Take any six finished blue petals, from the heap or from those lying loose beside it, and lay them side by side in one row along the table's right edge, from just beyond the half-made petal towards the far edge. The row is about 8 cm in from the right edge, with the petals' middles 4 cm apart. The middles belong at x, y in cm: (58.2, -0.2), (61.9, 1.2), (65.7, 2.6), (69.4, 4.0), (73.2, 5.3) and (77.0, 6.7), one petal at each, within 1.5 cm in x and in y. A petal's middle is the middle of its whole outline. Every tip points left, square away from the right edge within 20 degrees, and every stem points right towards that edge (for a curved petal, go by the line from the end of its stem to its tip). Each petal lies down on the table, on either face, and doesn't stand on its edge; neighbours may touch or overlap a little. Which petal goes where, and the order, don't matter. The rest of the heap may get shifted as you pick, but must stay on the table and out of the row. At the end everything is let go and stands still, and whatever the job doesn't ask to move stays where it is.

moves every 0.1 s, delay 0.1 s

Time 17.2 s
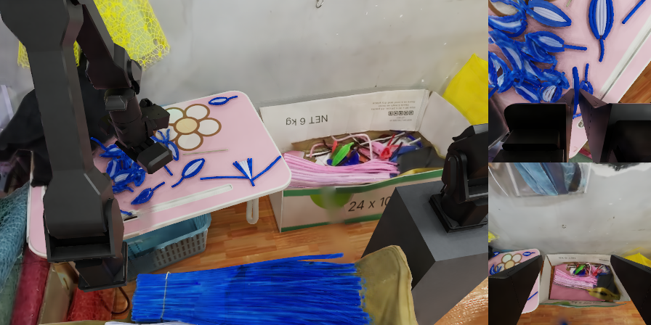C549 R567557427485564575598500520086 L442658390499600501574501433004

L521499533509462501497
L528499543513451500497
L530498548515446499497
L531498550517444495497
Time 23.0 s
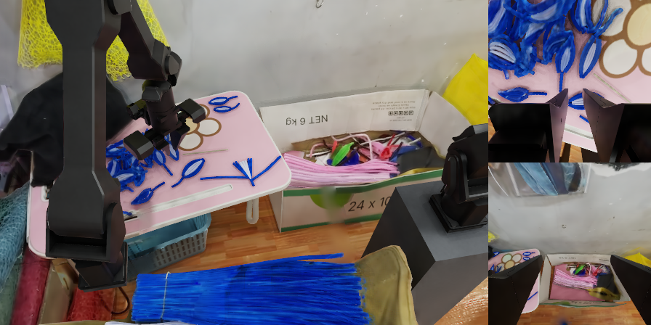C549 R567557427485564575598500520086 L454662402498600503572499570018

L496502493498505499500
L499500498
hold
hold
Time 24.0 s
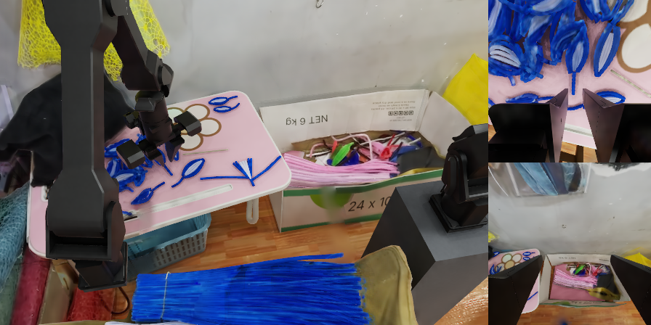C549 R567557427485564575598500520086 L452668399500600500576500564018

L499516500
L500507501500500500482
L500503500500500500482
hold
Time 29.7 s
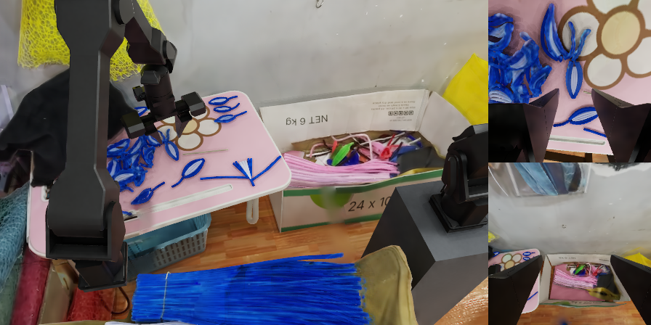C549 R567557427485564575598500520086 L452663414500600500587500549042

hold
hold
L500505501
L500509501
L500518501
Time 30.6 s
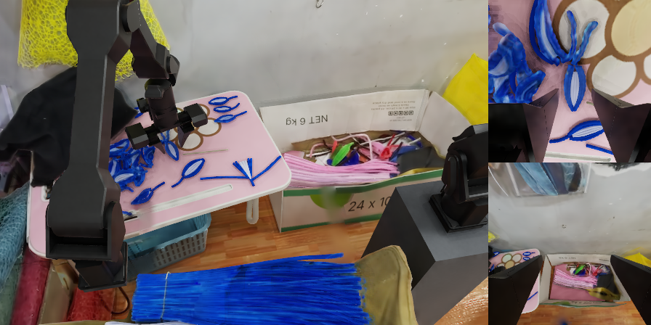C549 R567557427485564575598500520086 L452673415500600500587500549042

L500502500500500500466
L500500500500500500480
L500500500500500500487
L500499501500500500487
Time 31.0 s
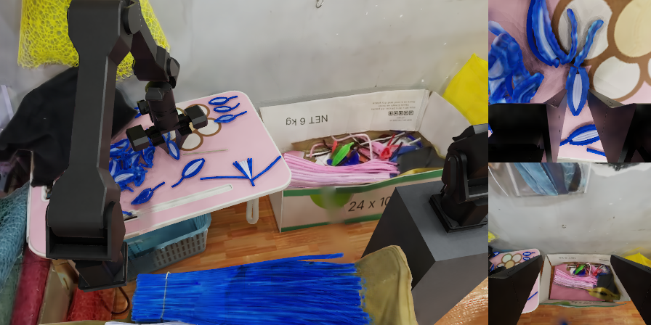C549 R567557427485564575598500520086 L452674415500600500587500549021

L500500500500500500487
L501489500
L500480499
L500474500
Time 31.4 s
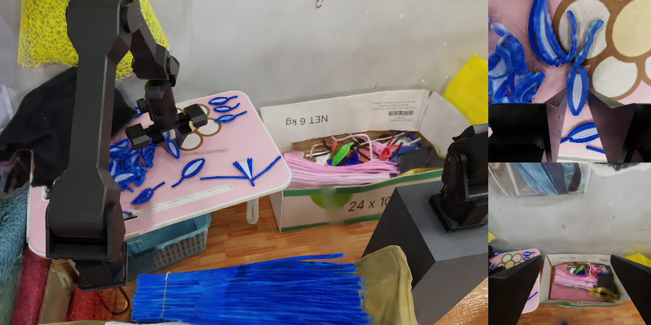C549 R567557427485564575598500520086 L452670415500600500587500549021

L500474499
L500484499
L500495500
hold
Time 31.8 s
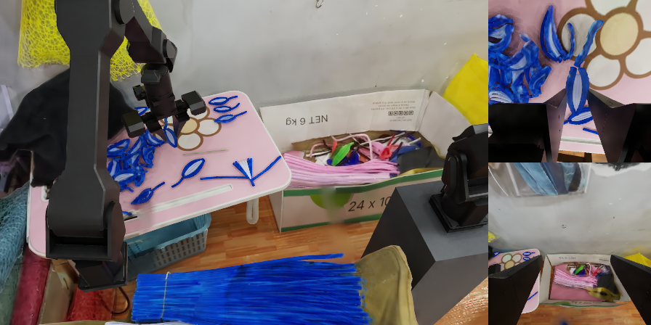C549 R567557427485564575598500520086 L452663415500600500587500549021

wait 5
L505497503501506500490
L509496505500512500490
L521491512500527500490
L529486518500538501490
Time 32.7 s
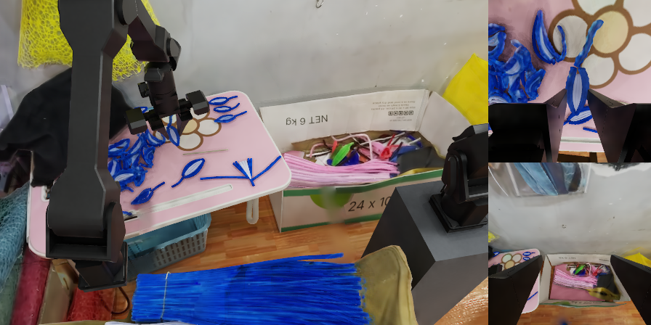C549 R567557427485564575598500520086 L455662417500600501593500538021

L538488523500550501490
L541492525500556502490
L543500527501559502490
L544505526500558502490
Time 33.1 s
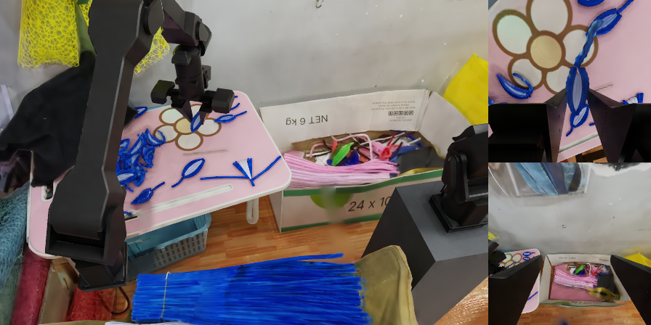C549 R567557427485564575598500520086 L470659426500600501595500469021

L537514522500549502490
L530521519500541502490
L518525512500525501490
L509524507500513501490
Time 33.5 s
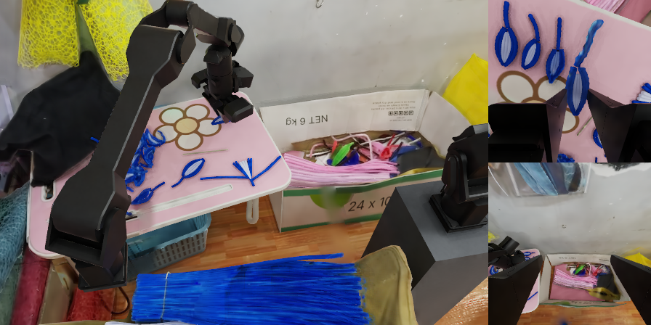C549 R567557427485564575598500520086 L485666435499600501553501415021

L502518502500504501490
L501511501
L500505500500501500514
L500502500500500500512
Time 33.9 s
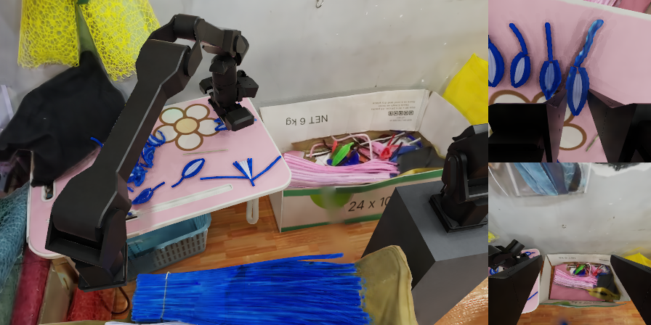C549 R567557427485564575598500520086 L485672436499600501551502414023

L499501500500500500510
hold
hold
hold
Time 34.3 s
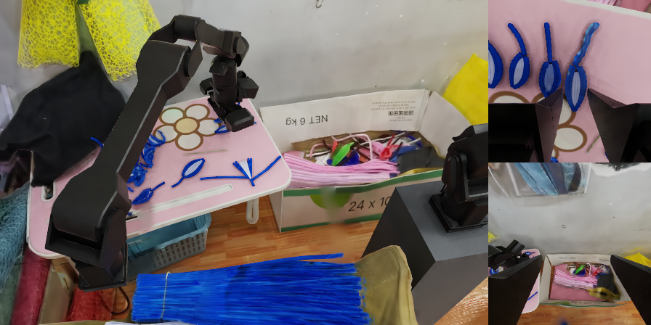C549 R567557427485564575598500520086 L485672436499600502550502414031

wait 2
L500494499
L500487500
L497476494500498500500
L494467488500496500500
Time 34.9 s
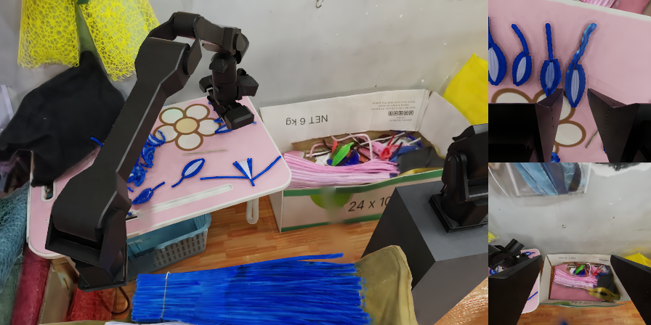C549 R567557427485564575598500520086 L485669435499600501551502414031

L486473474500492499511
L480483463500489499511
L474497451499485499514
L472505446499483499509
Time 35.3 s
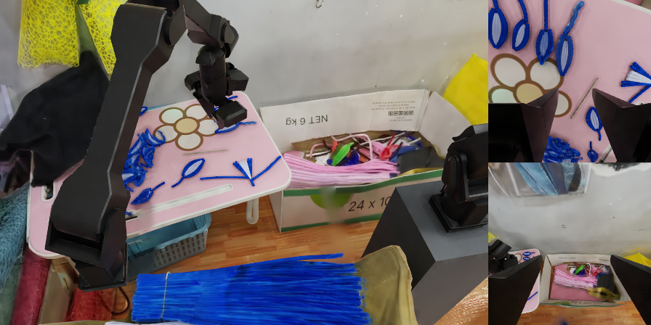C549 R567557427485564575598500520086 L477659421499600500563501422047

L473511449500484499505
L476512455500486500500
L484508470500491500500
L490505481500494500500
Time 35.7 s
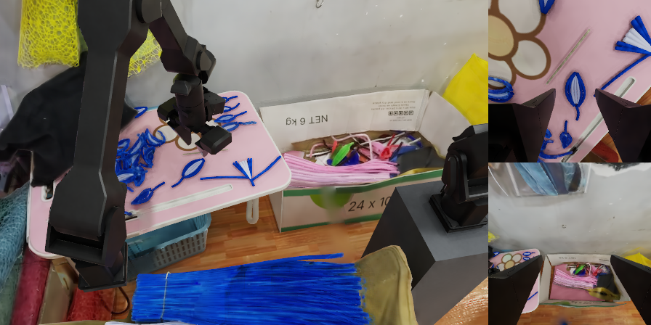C549 R567557427485564575598500520086 L469663404499600499576500435051

L497501493
hold
hold
hold
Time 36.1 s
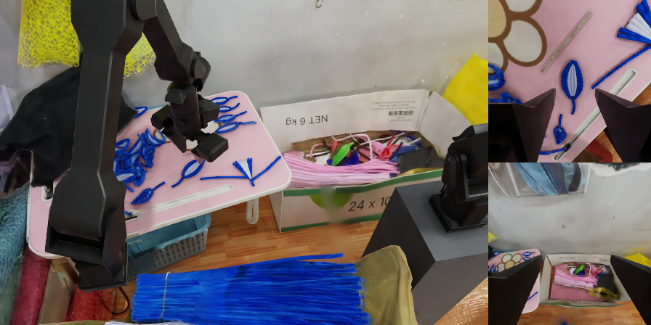C549 R567557427485564575598500520086 L467663401499600499578500438051

hold
L500504501
L500509501
L500519501
L500526501
L500523500
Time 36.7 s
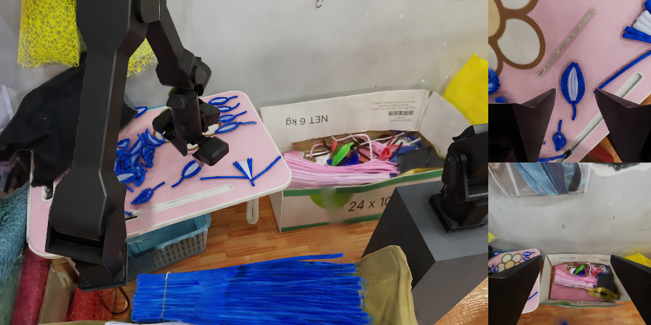C549 R567557427485564575598500520086 L467670401499600500578500438051

L500515501
L500506501500500500464
L500502500500500500464
L501500501500501500478
